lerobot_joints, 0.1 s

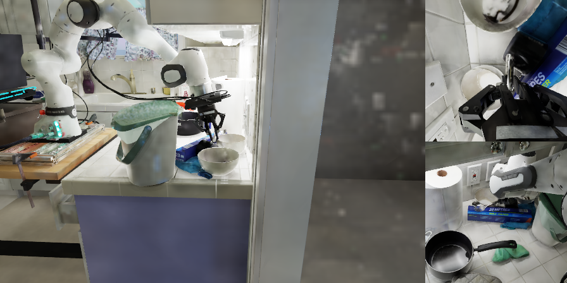R joints -20 40 5 -96 0 151 -101, 720 -187 79, 26 0 -97, -96 4 -26, 16. Camera 754 -1189 396, -4 95 -32, 100 4 0
{"j1.pos": -19.8, "j2.pos": 40.0, "j3.pos": 5.2, "j4.pos": -96.2, "j5.pos": 0.0, "j6.pos": 151.1, "j7.pos": -100.8, "grip.pos": 19}

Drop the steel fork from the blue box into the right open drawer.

{"j1.pos": -19.1, "j2.pos": 35.2, "j3.pos": 5.2, "j4.pos": -101.8, "j5.pos": 0.1, "j6.pos": 154.3, "j7.pos": -99.9, "grip.pos": 0}
